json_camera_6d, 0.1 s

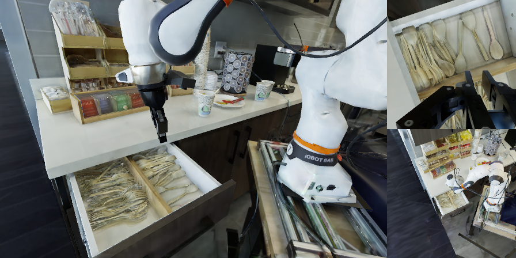R -94 23 560, 9 87 49, 36 43 -83, 19. Camera 361, 9 -89 -46
{"arm": {"position": [-0.094, 0.023, 0.560], "rotation": [0.929, -0.249, 0.273, 0.358, 0.427, -0.830], "gripper": 0.019}}

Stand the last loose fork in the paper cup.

{"arm": {"position": [-0.111, 0.053, 0.538], "rotation": [0.924, -0.174, 0.341, 0.383, 0.433, -0.816], "gripper": 0.019}}
